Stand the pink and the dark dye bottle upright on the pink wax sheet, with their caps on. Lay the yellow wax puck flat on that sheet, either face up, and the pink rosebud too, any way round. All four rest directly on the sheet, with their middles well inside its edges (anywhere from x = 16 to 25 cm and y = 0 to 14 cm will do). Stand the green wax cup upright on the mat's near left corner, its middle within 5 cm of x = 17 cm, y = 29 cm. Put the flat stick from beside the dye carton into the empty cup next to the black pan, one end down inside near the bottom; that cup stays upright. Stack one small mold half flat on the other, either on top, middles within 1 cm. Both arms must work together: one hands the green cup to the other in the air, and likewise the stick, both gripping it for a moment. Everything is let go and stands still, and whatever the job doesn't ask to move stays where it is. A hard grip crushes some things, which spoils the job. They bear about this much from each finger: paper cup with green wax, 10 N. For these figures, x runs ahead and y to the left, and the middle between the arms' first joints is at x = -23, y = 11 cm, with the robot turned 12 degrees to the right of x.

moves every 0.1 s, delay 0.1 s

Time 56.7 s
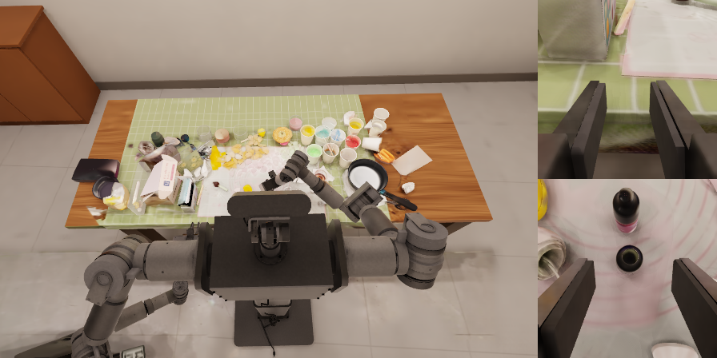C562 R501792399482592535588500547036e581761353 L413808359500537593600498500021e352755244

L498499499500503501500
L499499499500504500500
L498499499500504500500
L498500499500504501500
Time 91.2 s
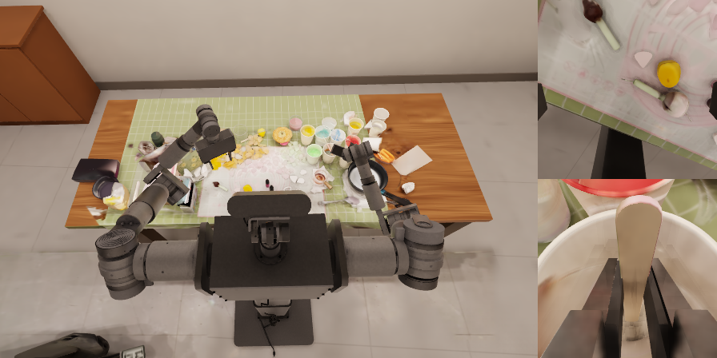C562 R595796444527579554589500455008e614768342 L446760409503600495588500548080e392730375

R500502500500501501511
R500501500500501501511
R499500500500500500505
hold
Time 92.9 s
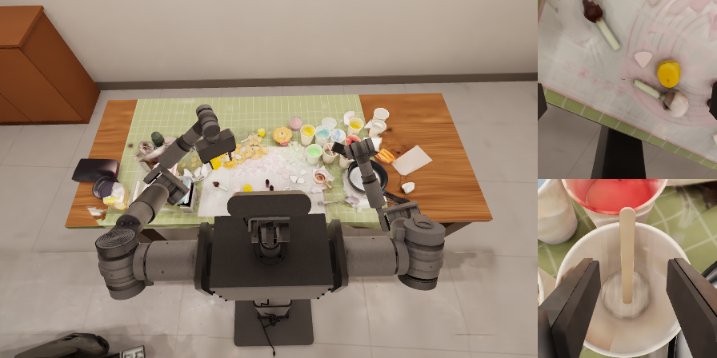C562 R594785440528580554589500454031e614766345 L446760409503600495588500548080e392730375

R498485498
R498485498
R498487499
R499493500
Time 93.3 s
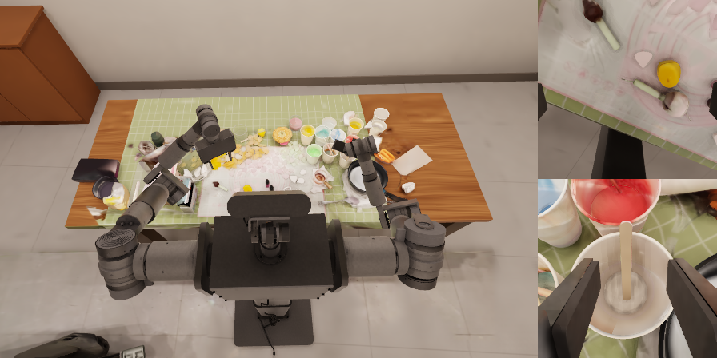C562 R594780439528580554589500454031e613765347 L446760409503600495588500548080e392730375

R499498500
hold
hold
R502497505e497498503
R507490516499503501500e487494511
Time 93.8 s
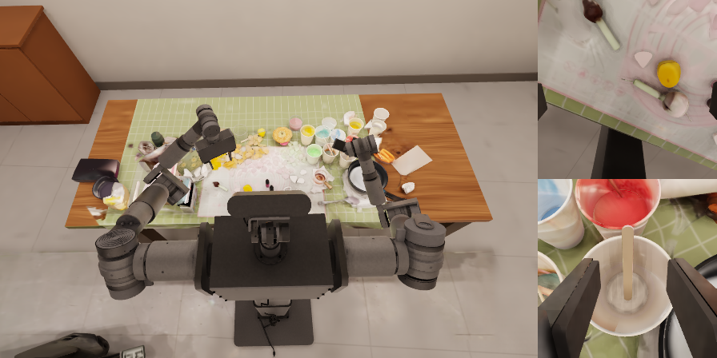C562 R593778439528580554589500454031e611763350 L446760409503600495588500548080e392730375

R512483528499506503500e474488521
R511479536497506505500e464482527
R507483536494505507500e455475532
R497490533491503508500e450469532
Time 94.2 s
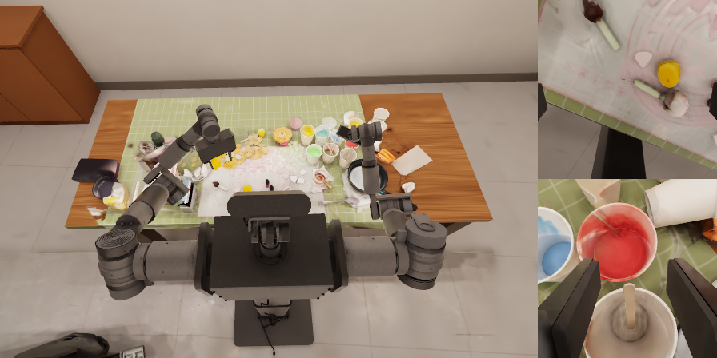C562 R600772452528584547585501447031e599756358 L446760409503600495588500548080e392730375

R483499525488499509500e449464530
R468505518486494509500e450462526
R457509510485491508500e454462520
R451509504487489507500e461467514
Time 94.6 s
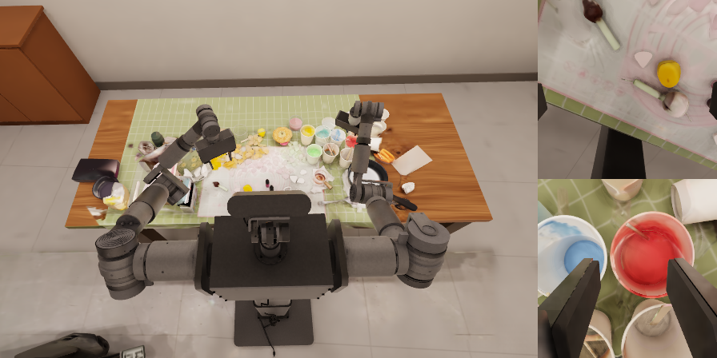C562 R591775459517594530588499452031e581744367 L446760409503600495588500548080e392730375

R456507501490489506500e471474509
R470504500494493504500e482484504
R486500500498497502500e492494501
R496499500
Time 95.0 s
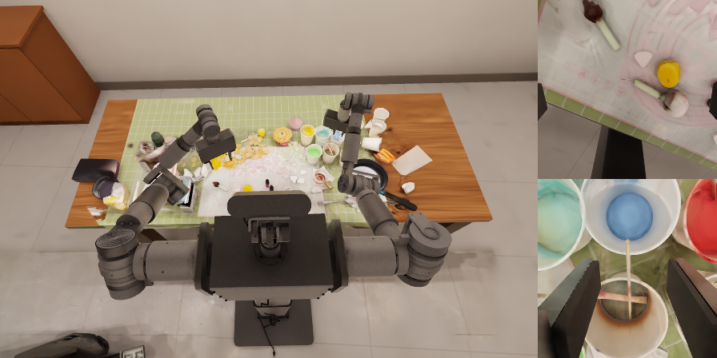C562 R579777459509597522592500462031e572735371 L446760409503600495588500548080e392730375

hold
hold
hold
R501506502500499500490
R502512503500499500490
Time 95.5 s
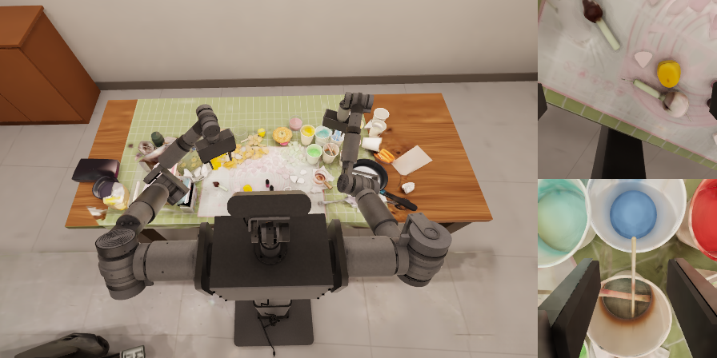C562 R578777460509597522593500462025e572735371 L446760409503600495588500548080e392730375

R503514503500499500500
R503514502
R503513502500499500500
R502513502e510507499
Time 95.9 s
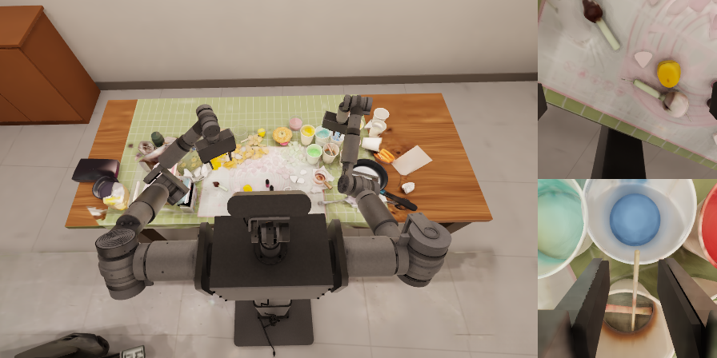C562 R579782461509597523593500464022e573737370 L446760409503600495588500548080e392730375

R502514503e510506499
R505511502
R501507500
R501505500
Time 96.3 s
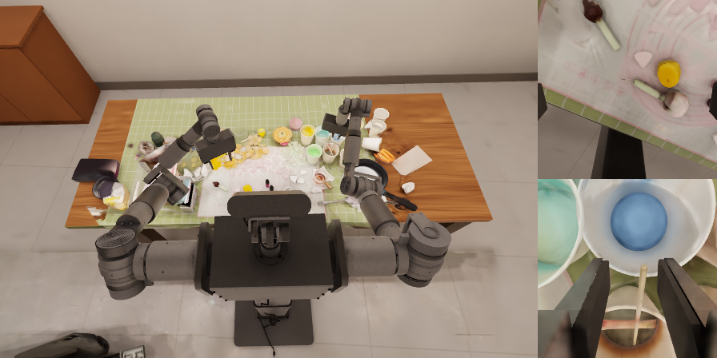C562 R579786462508597523594501465022e575738370 L446760409503600495588500548080e392730375

R501503500500500500478
R500502500500500500478
R500501500500500500495
hold
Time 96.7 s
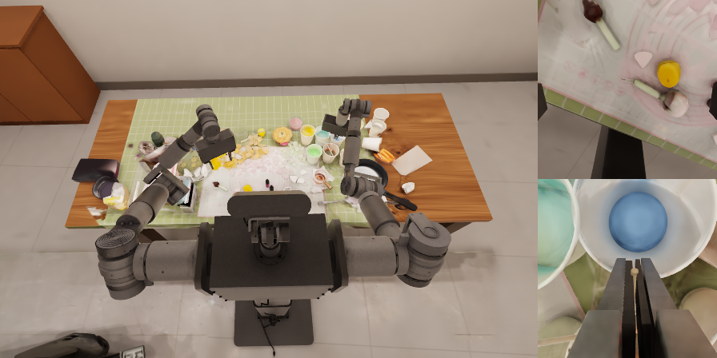C562 R579787462508597523594501465001e575738370 L446760409503600495588500548080e392730375

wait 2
R502495503501500499500
R503489506
R502490506502500499500
R502488504504501499500
R502487502505501498500e502509495
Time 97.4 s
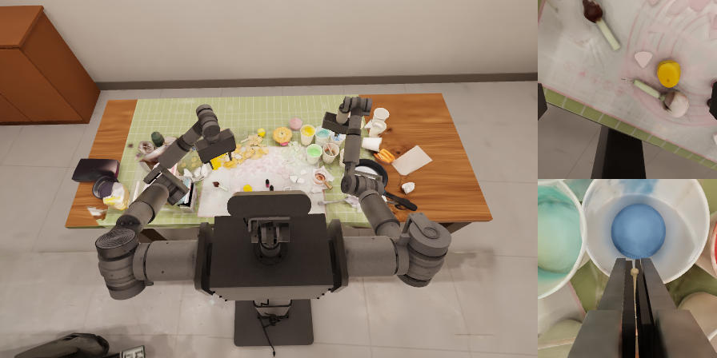C562 R581783465509596526593501464001e575738370 L446760409503600495588500548080e392730375

R502486501506502497500e502511494
R503486501507502496500
R503487501507501497500
R501491501505501498500
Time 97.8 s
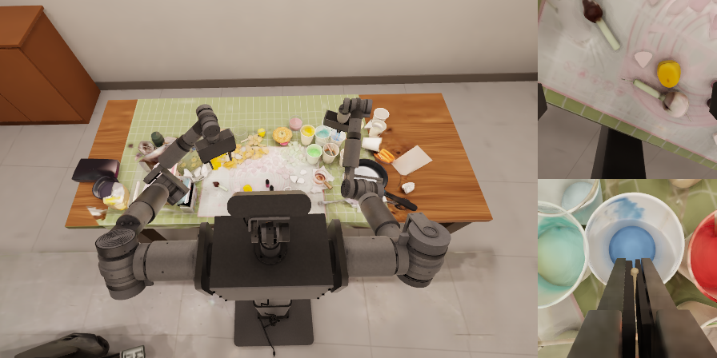C562 R582777465514593535592500462001e575742367 L446760409503600495588500548080e392730375

R502491497508504496500
R503490494512506494500
R502492491513506493500
R503492491513506493500e502526477
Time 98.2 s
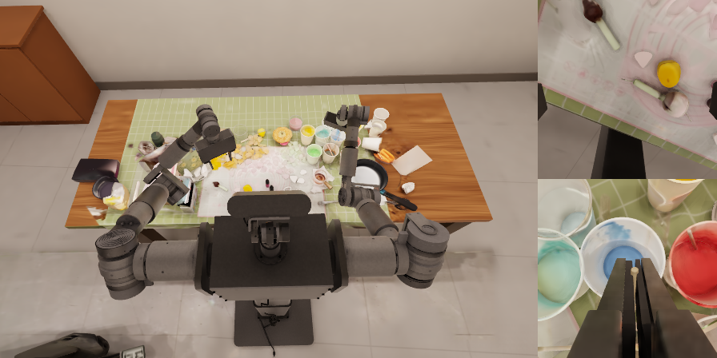C562 R584773464524585547589500454001e573749361 L446760409503600495588500548080e392730375

R500498492508504496500e507519484
R501504495504502497500
R500504497502501498500
R499504497502500498500
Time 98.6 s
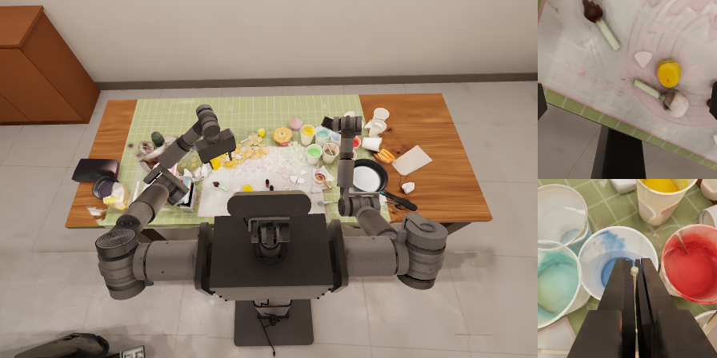C562 R583773462530579553587500451001e574755356 L446760409503600495588500548080e392730375

R499503497
R499503497501501499500e509506497
R499502498502501499500e510505498
R502502499502501498500
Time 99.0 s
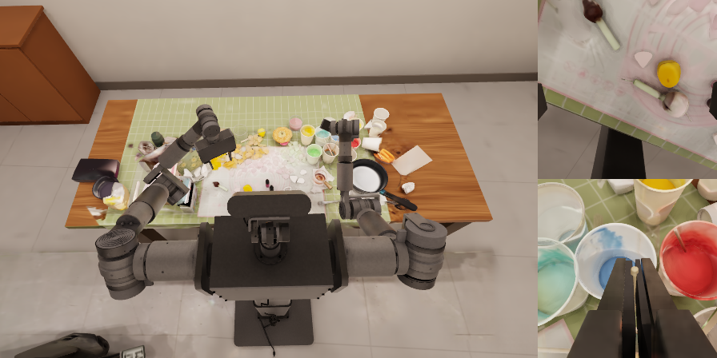C562 R583773461532577555586500450001e575757354 L446760409503600495588500548080e392730375

R501503498
R500502498502501499500
R499502498
R499504497501500499500e508505497
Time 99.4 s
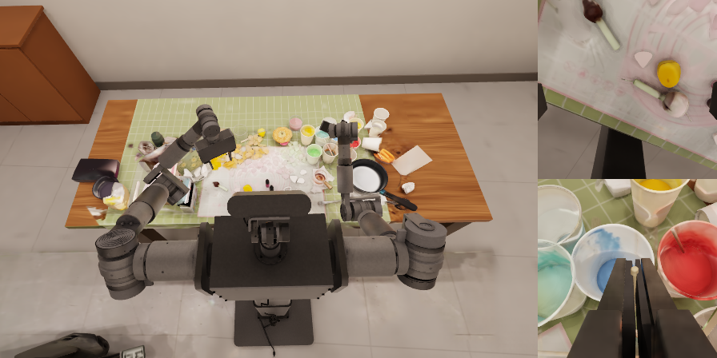C562 R583774460533575556586500449001e576759352 L446760409503600495588500548080e392730375

R499503498e509505498
R502502499501500499500
R500502499502500499500
R500502499
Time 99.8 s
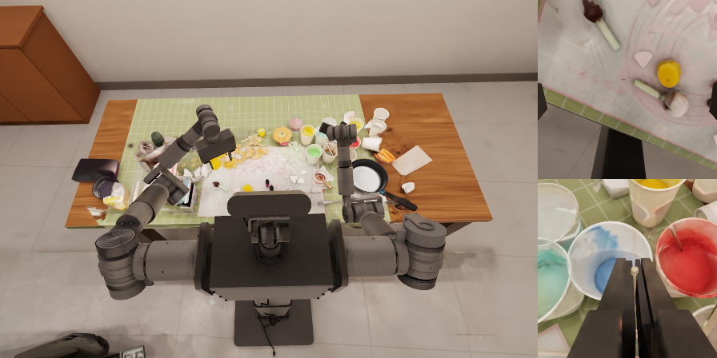C562 R583775459534574558586500449001e578760351 L446760409503600495588500548080e392730375

hold
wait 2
R500505500499500500500
R500511501
R500509501
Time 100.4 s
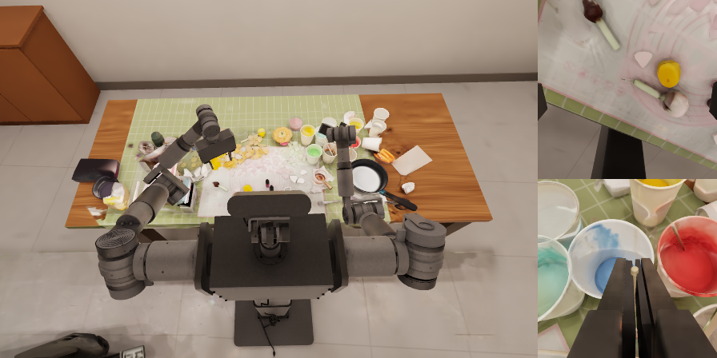C562 R583777460535574558586500449001e578761350 L446760409503600495588500548080e392730375

R500506500
R500502500500500501516
R500501499500500501516
R500500500500500500507
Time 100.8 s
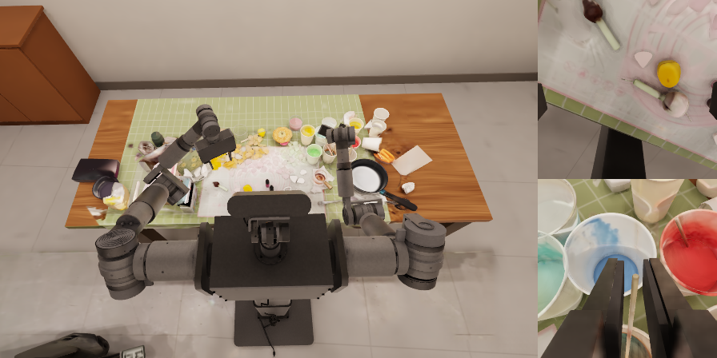C562 R583779460534574558586500449016e578761350 L446760409503600495588500548080e392730375

hold
hold
hold
R499495497
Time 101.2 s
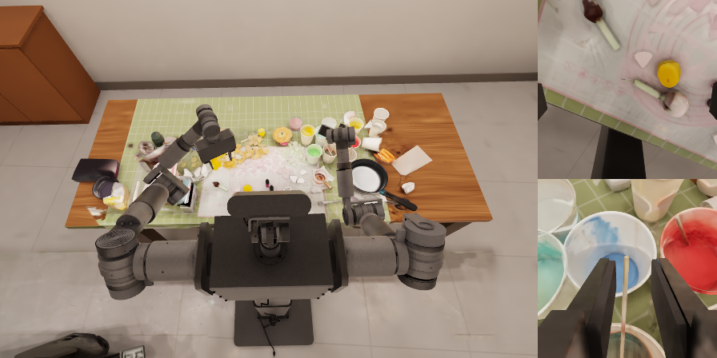C562 R583779460534574558586500449016e578762350 L446760409503600495588500548080e392730375

R497489495
R496487495
R497489496e505498505
R496489496500500500514e505497505
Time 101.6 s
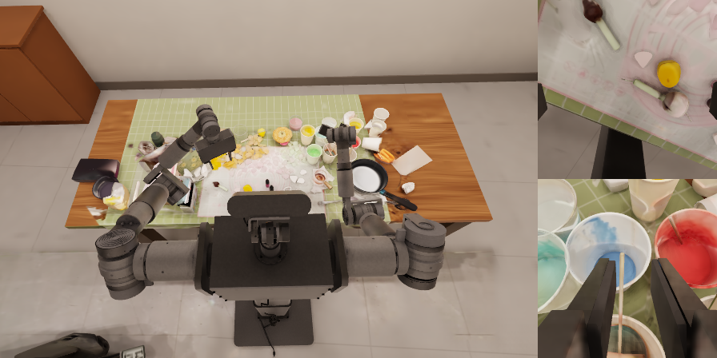C562 R581775457534575557586500449016e578761350 L446760409503600495588500548080e392730375

R498487496500500499514
R497486495
R496486495
R497491497
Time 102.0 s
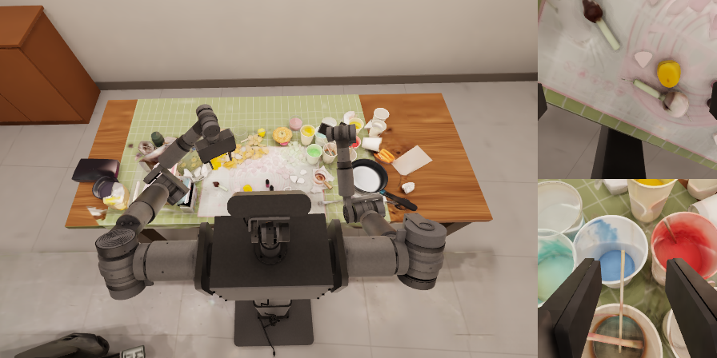C562 R581770455534575557586500448030e578760352 L446760409503600496588500548080e392730375

R498497500
hold
hold
R501505503495501504492
R501510506489502507492
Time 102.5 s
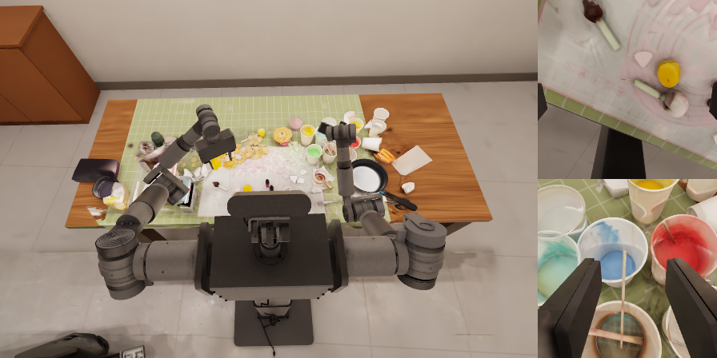C562 R581770455534576555585500448025e578758354 L446760409503600496588500548080e392730375

R502506506492502506500
R501506507492502506500
R501510507489502508500
R501506507491502506500
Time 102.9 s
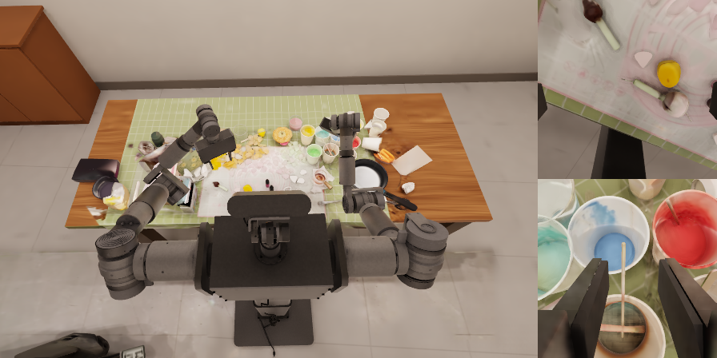C562 R581774457527587541584500445023e577751361 L446760409503600496588500548080e392730375

R502506507491502506500
R502509507489502508500
R502505506492502506500
R502506505497501502500
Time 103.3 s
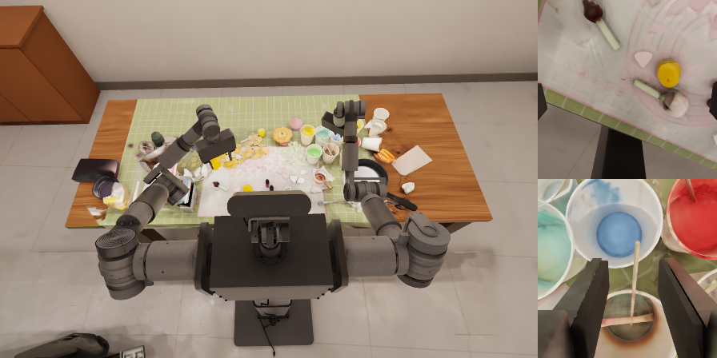C562 R581778460520594529583500444023e578744367 L446760409503600496588500548080e392730375

R503511504
R503514503
R503515503
R502509502
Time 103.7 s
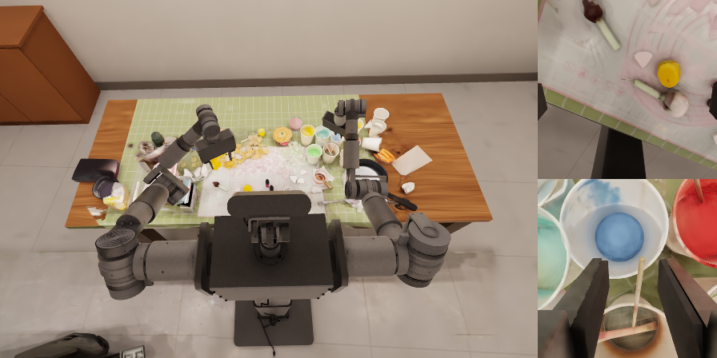C562 R582782462520594528583500444023e579743368 L446760409503600496588500548080e392730375

R502506500
R501505501
R501503500500500500477
R501501500500500500477
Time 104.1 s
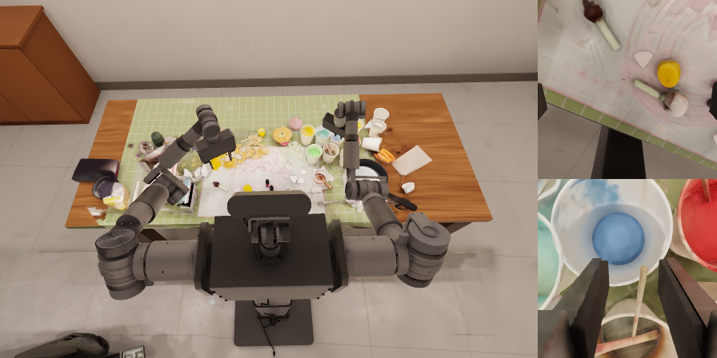C562 R582784462520594528583500444005e579743368 L446760409503600496588500548080e392730375

R501500500500500500495
R500500500
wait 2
R502495503
R504490505501500499500
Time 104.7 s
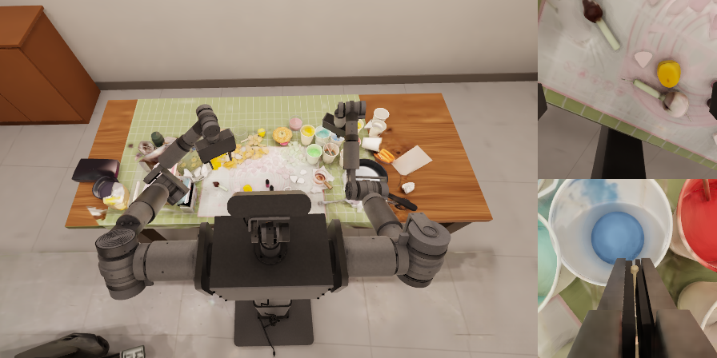C562 R583784462519594528583500444001e579743368 L446760409503600496588500548080e392730375

R505487507
R503492505
R503491505502500499500
R504489505
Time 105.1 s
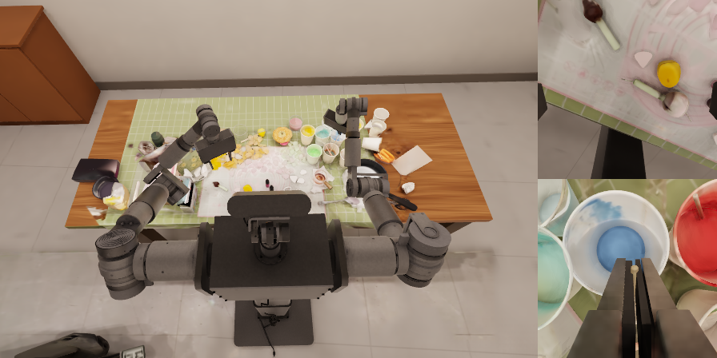C562 R584780464520593530583500444001e580740370 L446760409503600496588500548080e392730375

R504488506502500499500
R504487506502500498500
R501491499506503495500
R498493494509505493499
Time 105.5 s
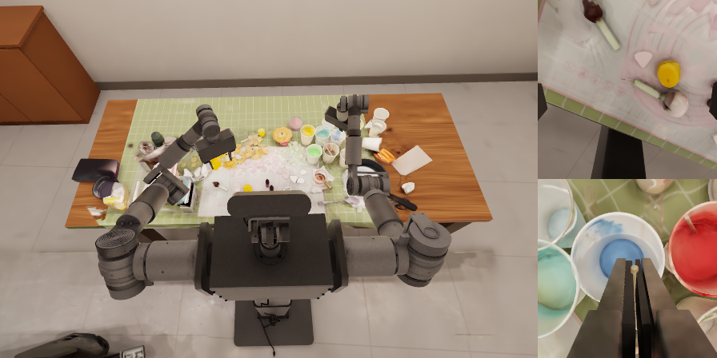C562 R586774467524591535581501441001e580741369 L446760409503600496588500548080e392730375

R497499492506504494500
R496499493506503494500
R496497493507504494500
R495499492507504494500
